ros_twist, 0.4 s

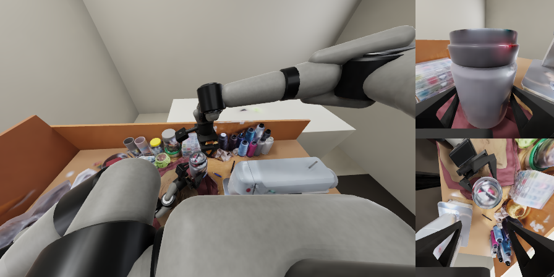R 381 67 279, -1 0 -100, 96 28 -1, 89. L 371 110 122, 71 -71 -1, -71 -71 0, 86. Base. Camera 63 62 653, 70 -1 -72, -1 -100 0

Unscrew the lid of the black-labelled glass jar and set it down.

right_twist: {linear: {x: 0.006, y: 0.013, z: -0.036}, angular: {x: 0.00, y: -0.01, z: 0.00}}
right_gripper: {position: 0.089}
left_twist: {linear: {x: 0.000, y: 0.000, z: 0.000}, angular: {x: 0.00, y: 0.00, z: 0.00}}
left_gripper: {position: 0.046}
cmd_vel: {linear: {x: 0.000, y: 0.000}, angular: {z: 0.000}}
